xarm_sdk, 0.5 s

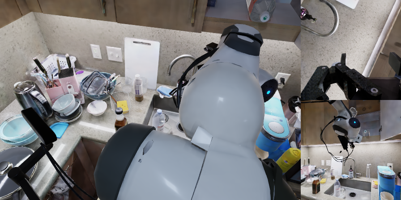R 620 -15 551, 84 46 -29, 5 47 88, 74. Camera -107 -10 977, 67 23 -70, 33 -95 0
arm.set_servo_cartesian([620.3, -14.8, 551.2, 108.2, 21.6, 125.4])
arm.set_gripper_position(717)

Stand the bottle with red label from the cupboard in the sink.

arm.set_servo_cartesian([627.0, -114.4, 642.6, 94.7, 7.9, 107.9])
arm.set_gripper_position(719)
